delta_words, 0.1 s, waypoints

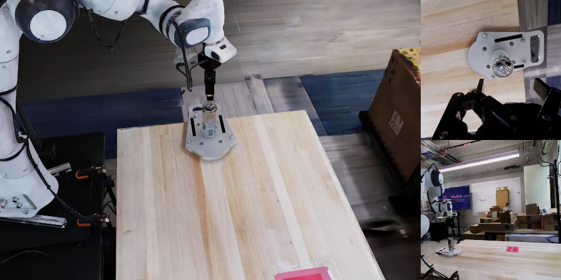R -1 855 1000, 1 100 -1, 3 1 100, 87. Camera 1076, 0 74 67, 100 0 0

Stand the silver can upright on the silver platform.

R left 6 up 5 near 3 ccw 1 tipleft 1
